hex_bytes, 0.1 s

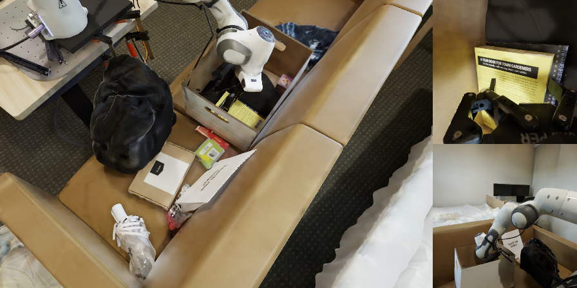R 56 938 652, -28 95 -11, 49 24 84, 87. Camera 1029, 0 89 45, 100 0 0

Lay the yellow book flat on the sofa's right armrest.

8017FD81A80080080001F
